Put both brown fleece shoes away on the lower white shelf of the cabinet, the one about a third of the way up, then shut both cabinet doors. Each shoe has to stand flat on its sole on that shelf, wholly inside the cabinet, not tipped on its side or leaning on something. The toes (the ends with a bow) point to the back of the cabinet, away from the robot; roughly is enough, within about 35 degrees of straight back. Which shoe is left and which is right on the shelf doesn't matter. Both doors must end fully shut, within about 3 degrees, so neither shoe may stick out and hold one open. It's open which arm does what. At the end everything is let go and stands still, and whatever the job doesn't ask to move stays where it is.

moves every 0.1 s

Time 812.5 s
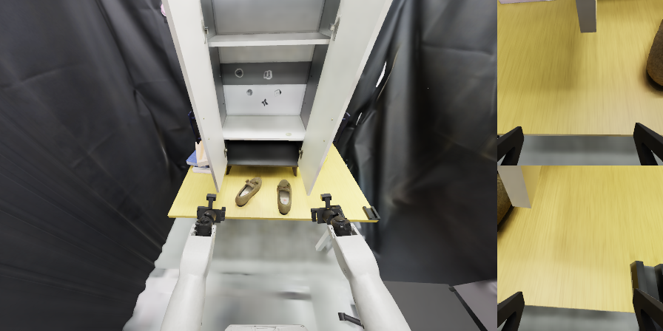C543 R590686361508563578599486502089e581654210 L449684364495561579599512497089e452654212 E500542

R496499500501500500500 L503500502501502500500 B500500497
R490497501502500501500 L508500504502504499500
R479494501504502502500 L515502508504509498500
R468492501506503503500 L523502512506513497500
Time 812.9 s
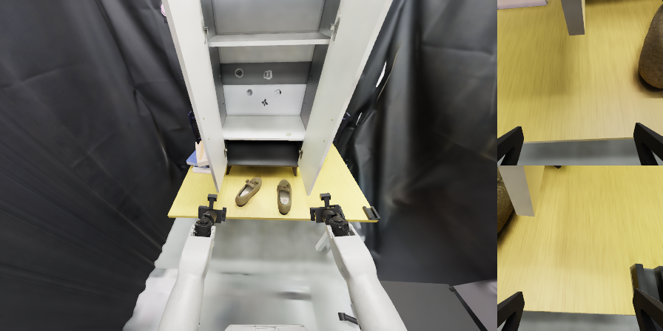C543 R589685361509560579599486499089e579654210 L450685365500559581599511492089e450654212 E500542

R454492501508502504500 L525502515507515497500
R448494501509502504500 L524501517508515496500
R450498501509503504500 L525502517508516495500
R450502501509504504500 L525502517507517495500
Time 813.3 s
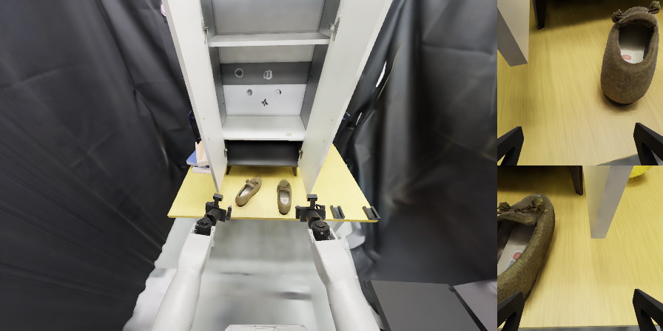C543 R569681363511548587599492492089e564654207 L462687371525549584595506469089e443653217 E500542

R451507501509503504500e478498495 L525502517507517495500
R450514500508502505500e487498497 L524501518507516495500
R459515500507501504500 L524501517506515494500
R472514500506503502500 L524501515505515494500
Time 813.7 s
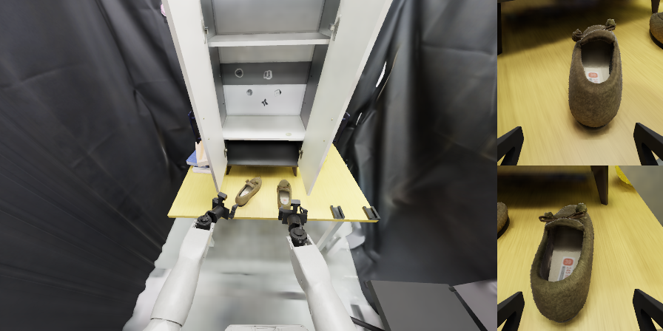C543 R551685364512537592599499487089e556654206 L471688377547538579586501449089e439651226 E500542

R480509501505502501500e502500504 L517499512503511496500
R481506501503500501500e511501505 L511498509502507498500
R491503501 L508497505502503499500
R507499504 L507498501
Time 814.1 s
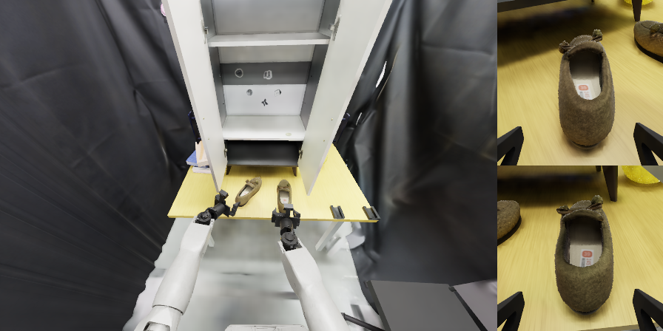C543 R544689363513535593599501486089e557654206 L474688380554535576581501442089e438650231 E500542

R505498503 L506499500
R500498502 L506499500
R499498502 L506499499
R498498502 L506499499
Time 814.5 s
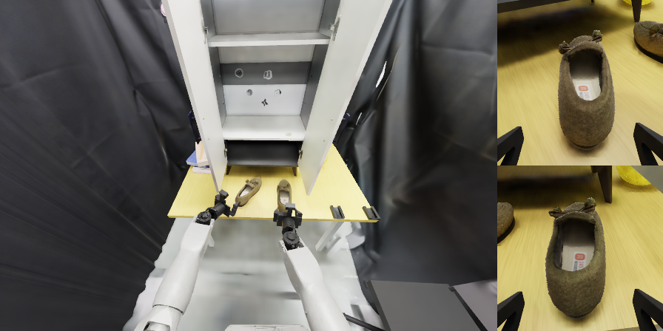C543 R545688363514534593599501485089e557654206 L474688380554535576581501442089e438650232 E500542

R499499501 L505499500
L503499500
L502499500
hold
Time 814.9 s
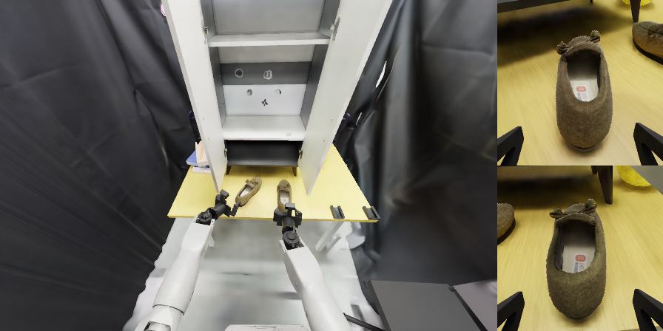C543 R545688363514534593599500485089e557654207 L475688380555535576581500442089e438650232 E500542

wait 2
R500504504 L505504503
R500509509 L509508507
R501515519 L516516514
R501518526500501501500e510500532 L520518521
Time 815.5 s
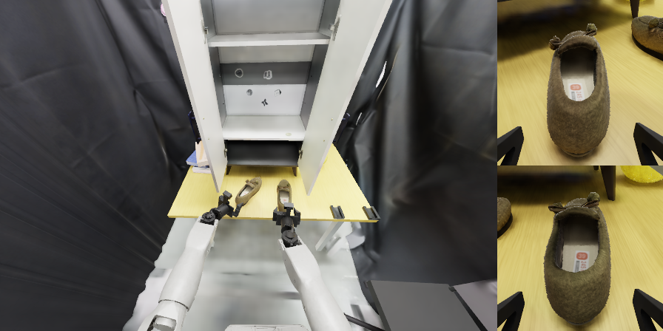C543 R545692366513535593599500486089e557654210 L478692381555535576581500441089e441650234 E500542

R502516529e512499535 L520515525
R506511530 L518512525
R508509524 L512509521
R503508518 L508507517
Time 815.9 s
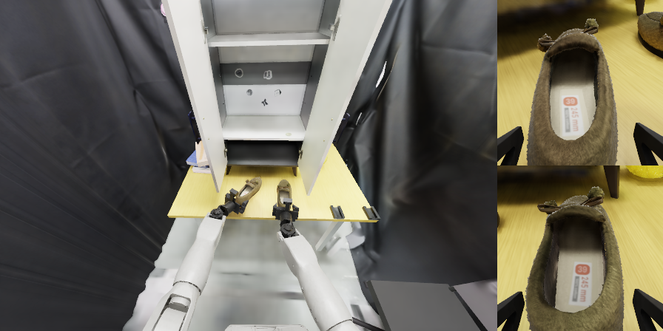C543 R547699377514535593599500484089e560653223 L486699390555535576581500441089e448648245 E500542

R500503509500500500460e506499512 L504503509500500499460
R499501503500500500460e507500505 L500502504499500500460
R500500500500499500470 L501500500499501500471
R500499500501500500472 L501499500500500500475
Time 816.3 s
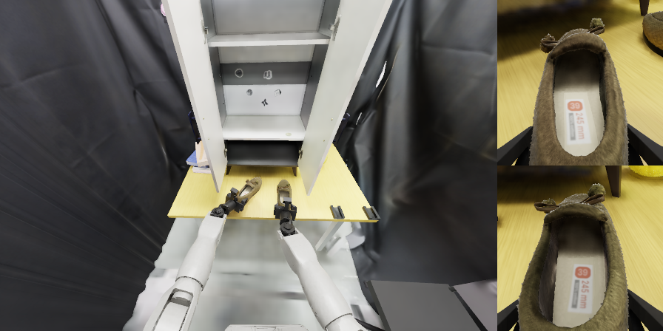C543 R547700378514535593599500485073e562653225 L486700392555535576581500442070e449647247 E500542

R500499500501500500473 L501500500500500500476
R500499500500500500473 L501499500500500500477
L500499500500500500477
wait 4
R500492500 L500492497
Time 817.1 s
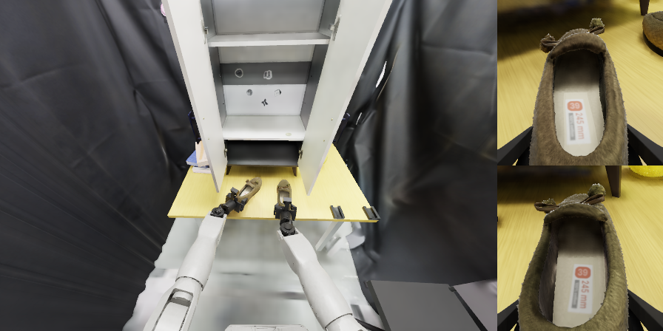C543 R547700378514535593599500485072e562653225 L486699392554535576581500442069e449648246 E500542

R499484500501500500490 L500484495500498499490
R497463501502499500490 L500466489502494499490
R495447502504499500490 L499453485503491498490
R495435503504499500490e512501496 L500441488503490498490
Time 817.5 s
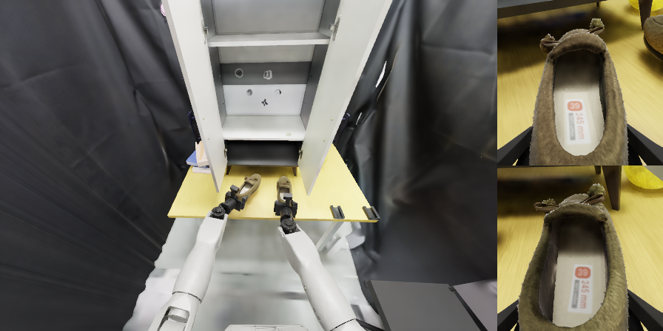C543 R545688378513535593599500486072e563654223 L486687388548535580586500449069e449650238 E500542

R494432504503498500490e512500500 L503440492501490499490
R496429505503498500490 L503432498503489499490
R499428505504499500490 L503428499504489499490
R496428505504499500490 L502431498503489499490
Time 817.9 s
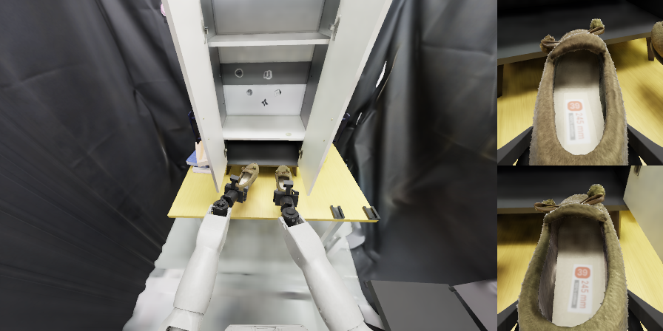C543 R542663378510534593599500489071e565654223 L487662386535534587593500462069e454652231 E500542

R494428505503498500490 L503434497502489499490
R495428505503499500490 L503433497502489499490
R495427505504499501490 L502432498503489499490
R494427504504499501490 L502431498503490499490
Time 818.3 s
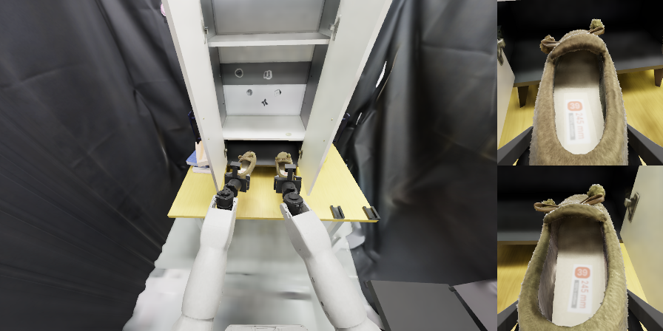C543 R541639379508533594600499491071e565653229 L488639384522534592597500477069e463652231 E500542

R493427504503498501490e500494527 L502428499503489499490
R494429504503499501490e501493530 L501430500503489499490
R496430505504499500490 L502432500503490499490e517493523
R498447504504499500490 L503450500503493499490e505494520
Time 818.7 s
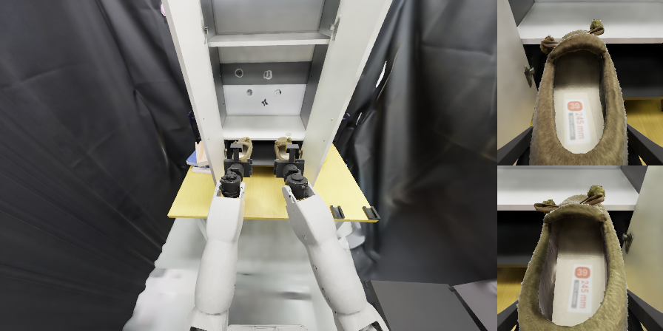C543 R539615381507532595600500493071e564651238 L489615383508532594600500491069e472650237 E500542

R497464502 L501465501503496500490
R497482501 L497484501
R499491500e506498506 L496494501
R500493500e508499505 L498497501
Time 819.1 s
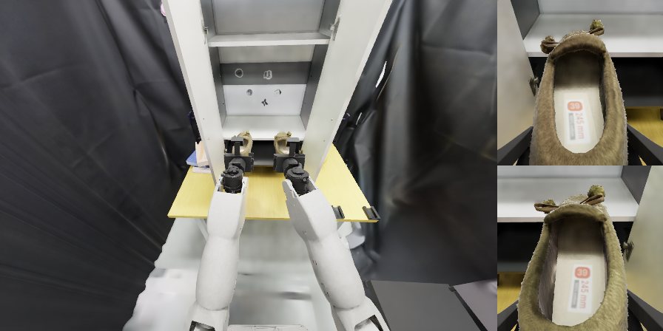C543 R538610381506532595600501493071e563650241 L489609383506532595600500493069e473650240 E500542

R501493501 L498496501
R502492501 L498496501
R501492501 L499497501
R501494501 L499497501
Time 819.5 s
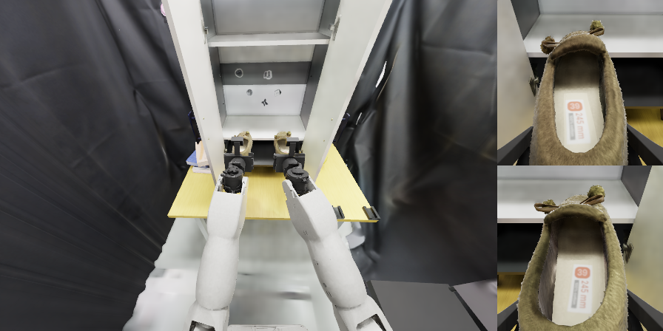C543 R538609381506531595600500493071e565650242 L489609383506531595600500493069e473650240 E500542

R501496501 L499497501
hold
hold
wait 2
R500499507 L500500507
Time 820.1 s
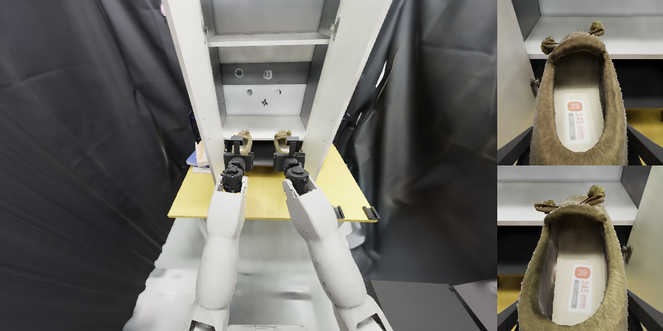C543 R538609381506530595600500493071e565649243 L489608384506531595600500494069e473649242 E500542

R501500514 L501500514
R502500533 L502500533
R503501547e510484540 L503500547e488486540
R504499558e511478549 L505499558501501499490e486481548
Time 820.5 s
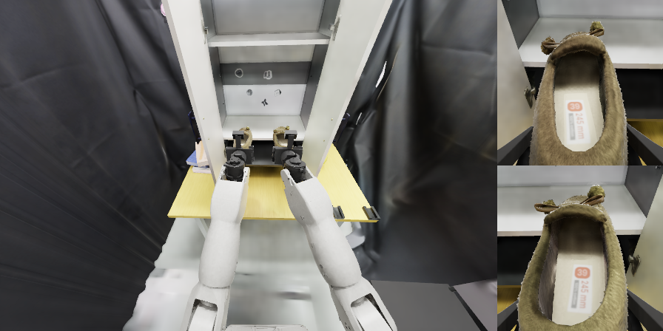C543 R538609394505530595600502494071e566645253 L490609397506531595600499494069e472645252 E500542

R507498562 L503497561
R508498562499501499490 L499498562
R505499561 L503499561
R502500561 L506500561e495467549
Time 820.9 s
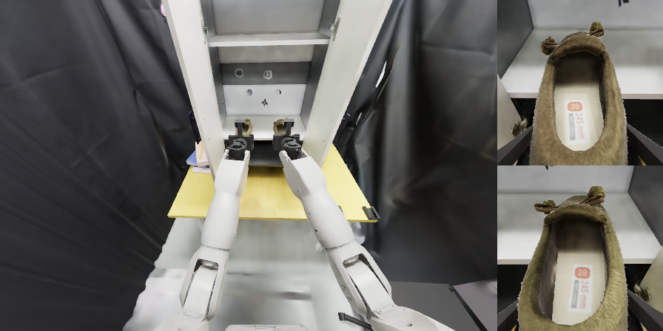C543 R542610418507531595600500493071e567635271 L491610421506530595600500494069e471635270 E500542

R501501561 L506501561e494464548
R502503561498500500490 L503501562499500501490
R503503561 L498502564
R501501561e492449547 L501501565498500500490e504444552
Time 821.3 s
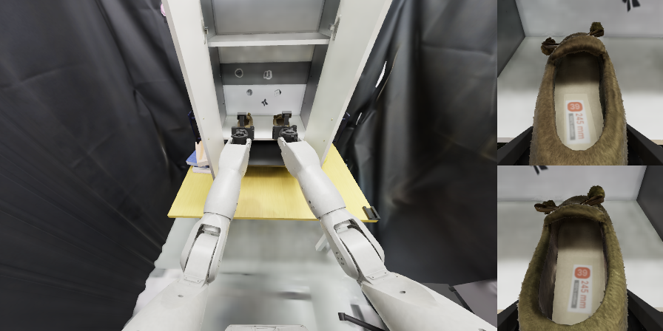C543 R544613441507533594600501492071e565621287 L491613443505531595600500495068e471621287 E500542

R501501563499500499490e488439549 L505501567e508432555
R502505558e485437544 L505504562e510427552
R503509553498501500490e479433542 L504508559498500500490e515418550
R502511536e483450529 L503512542e512435537
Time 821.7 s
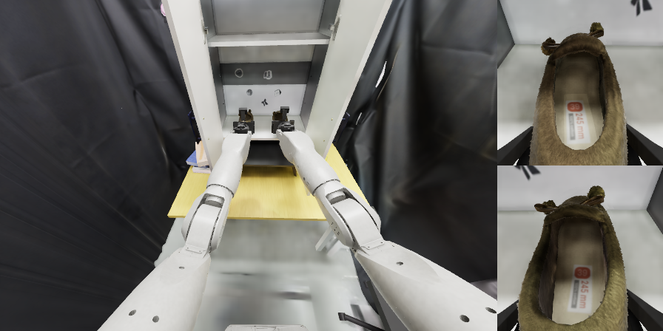C543 R545616458507534594600501492071e562604300 L493615459506532595600500494068e473605300 E500542

R499512521e488467517 L501514528e509452526
R497507507499500500520 L500509515499500500523e506471515
R497503500500499500520 L500503504499500500523
R499505499499499500516 L500503499499500500518
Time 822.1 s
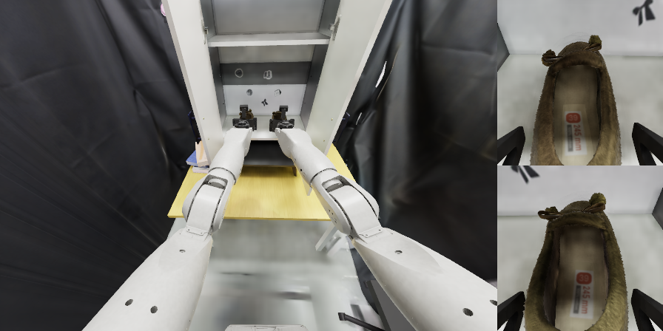C543 R544616462507533594600501492087e559597304 L494613465506530595600500494088e475593306 E500542

R500507498 L499510498
R500509498 L499512498
R500509498 L499512498
R500507498 L499507498
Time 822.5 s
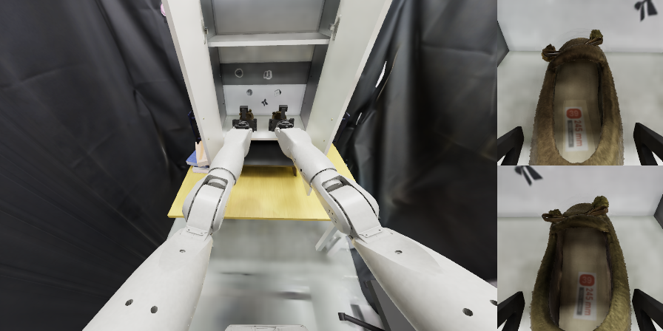C543 R544616462506532594600501493088e559597304 L494615465505531595600500494089e475593306 E500542

R500505499 L500504499
R500503500 L499503499
hold
hold
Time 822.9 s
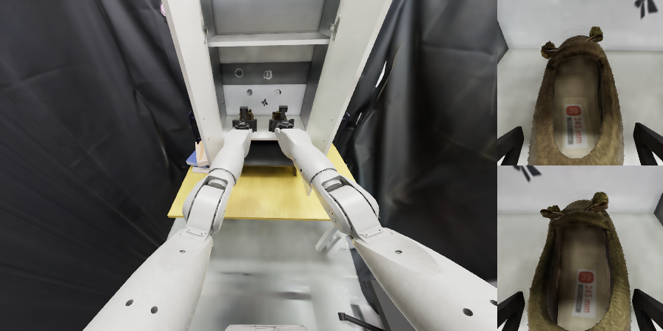C543 R544616462507533594600501493088e559597303 L494616465506531595600500494089e475594305 E500542

hold
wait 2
R501500492 L499499493
R503500485 L497499486
R504500472 L494501473
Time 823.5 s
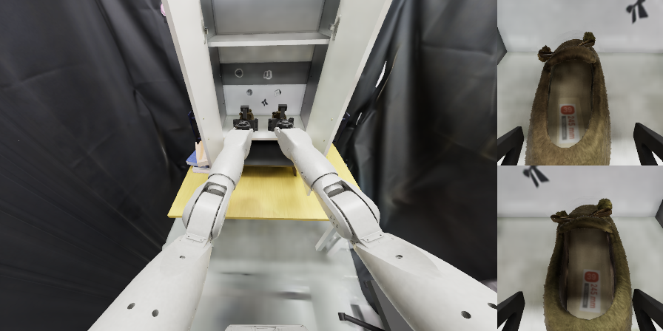C543 R542613459505532594600501494088e561603300 L495614461507531595600499493089e474601302 E500542

R506505462 L490505463
R506509448 L489507448e475561458
R502508438500501500500 L491506438e474563450
R501508437502500500500e521553451 L490508430503501500500e472563443
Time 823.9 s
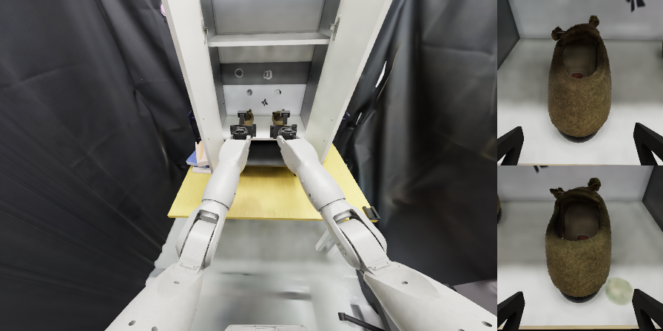C543 R543615442506533594600501493088e568620288 L492614446506531595600499494089e467619290 E500542

R501508451e517540460 L493508448e480545457
R504512446503499500500e518540454 L492513442503501500500e479546450
R506514445505499499500 L489517437504501500500
R505513459503499499500e514528462 L491514457e484530460
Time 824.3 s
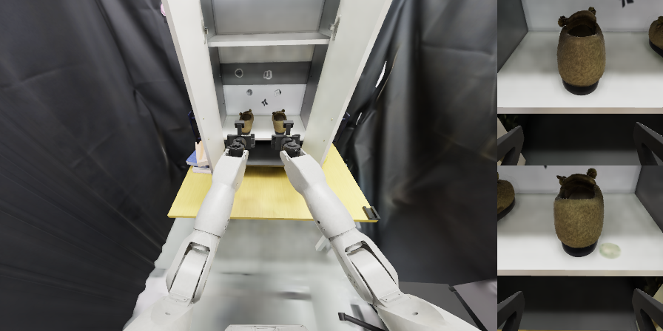C543 R543616425504529596600501495088e573632274 L490616429507527596600500493089e461632276 E500542

R507515458503500499500e514526461 L491515456503501500500e484528459
R504509470 L493511469
R504505464504499500500 L492508464503501500500
R504507473503499500500 L493508474
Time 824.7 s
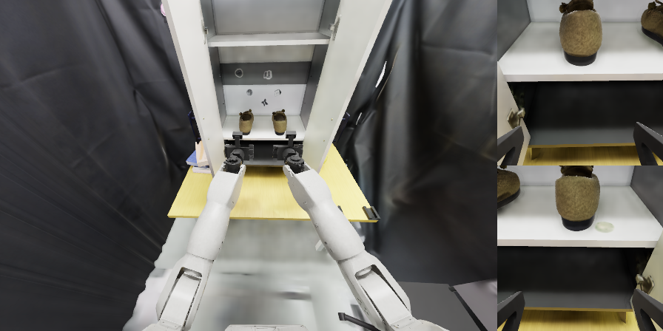C543 R544620410503524597600501497088e577641261 L487621413509524597600500490089e455641261 E500542

R506507463504500500500 L492506465504500500500
R505509472 L493510474
R504509462504499500500 L492508464503501500500
R503508473503499500500 L493510473
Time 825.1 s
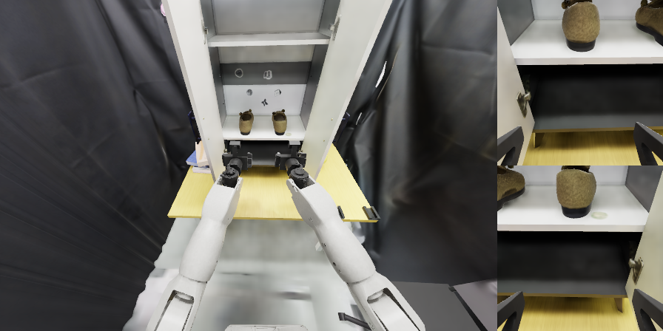C543 R545623398502520598600502497088e582646249 L485623401510520597599500490089e451647250 E500542

R506508463504500499500 L491506466504501500500
R504508473 L493509474
R508507464504498500500 L488508466504501500500
R508507473503498500500 L489509475
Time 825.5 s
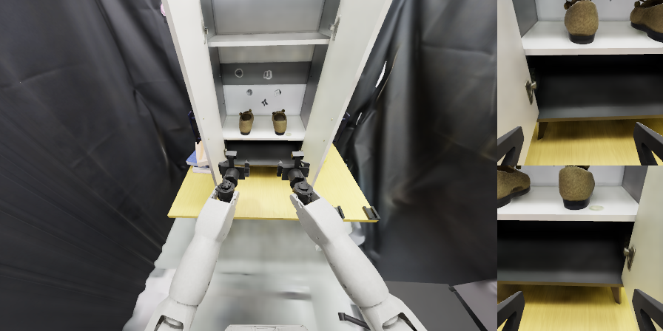C543 R546626386501516599600501499088e586649237 L482626390511516598599500488089e446650238 E500542

R513508464504498499500e517506460 L484508467503502500500
R511508474e510504470 L489509475
R523509467503497500500 L476506471503504499500
R532511461503494500500 L462513467503506499500
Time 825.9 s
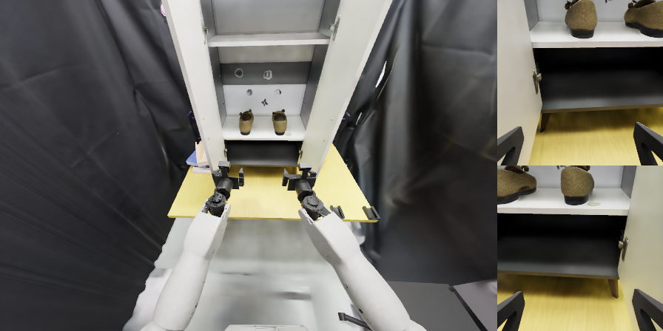C543 R551628374496511599600502504088e594650225 L476628379517512598599498483089e438651226 E500542

R530508472502497499500 L468507477503503501500
R541512481501496498500 L461513485501504502500e472494477
R544506485502491500500 L458508490501509500500e468491482
R561503488502491499500 L439504496502508500500
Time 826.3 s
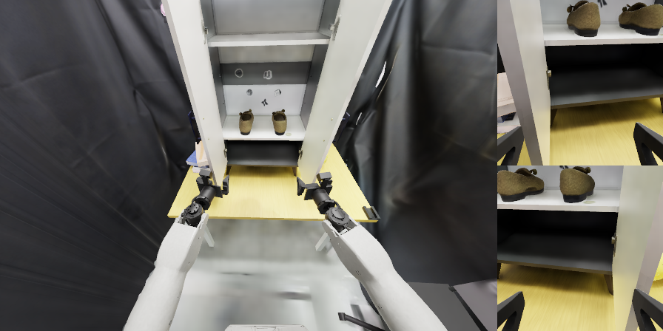C543 R566630367486508599599503514088e609646213 L459630373526509596596499474089e426648217 E500542

R575508494500493497500 L430508502500507502500
R565509499499491498500e543477486 L438509507499508501500
R562507501500491499500e536479491 L441506510500509501500
R548506517500493500500 L455503526501507501500
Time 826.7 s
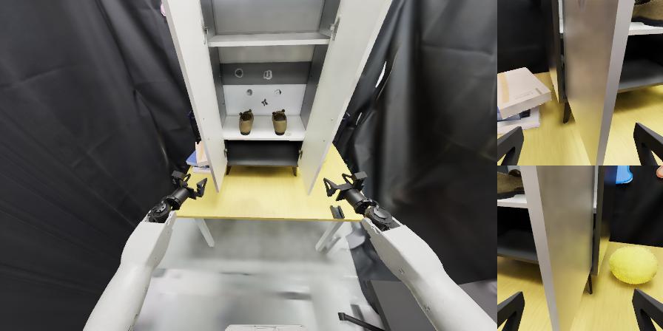C543 R592632367474507596597501526088e626638209 L435635376538510592593499462089e411641219 E500542

R537508533499495499500 L467501542500504501500
R516501545 L489493550
R504490534 L503490533
R493489534 L510492534
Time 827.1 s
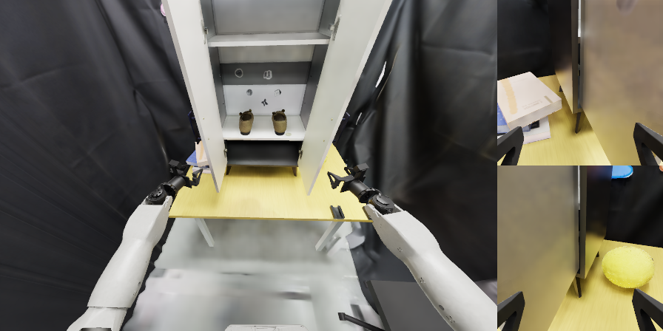C543 R599633380471509595596501529088e628636220 L431633391540510591592500460089e409638233 E500542

R494496523 L508497522
R491501523 L511501522
R487495524 L516493522
R485495519 L518498515
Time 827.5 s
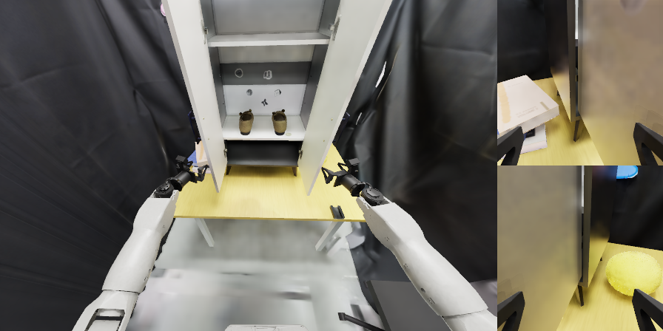C543 R595634389471509595596501530088e624637228 L435634399540510591592500460089e413638240 E500542

R482494510 L519495507
R480496503501502500500 L521496501501499500500
R476499501500503500500e481510502 L523500499501497500500e517509499
R460498504500504500500e469514506 L538501500500496500500e527513499
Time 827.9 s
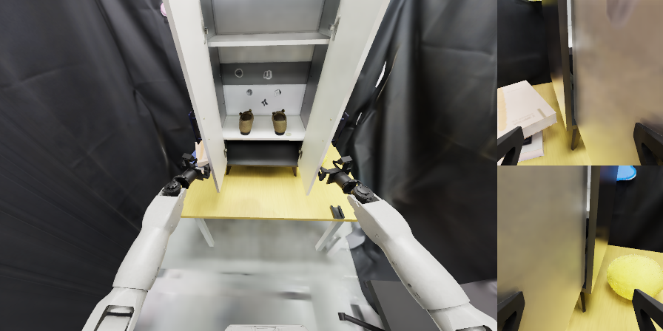C543 R589634391476509597597499524088e618640232 L442632401535508593593501464089e418640242 E500542

R447498506500505501500 L553501501500495499500
R435498513500505502500 L565500507500495499500
R431496519501505502500 L570499512500496498500
R436495527501505502500 L567500521500496499500
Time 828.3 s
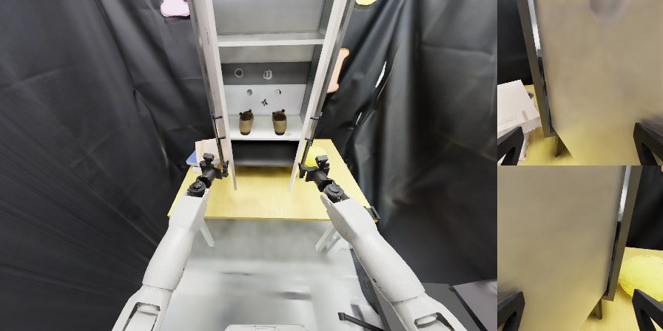C543 R568635397486509599599499514088e602645239 L463633404526508596597501474089e433645245 E500542

R441494533501506502500 L561498527500495499500
R449494541500506501500 L554498535500494499500
R454494546500507501500 L550497541500493499500
R462493551500507501500 L542497547500493499500
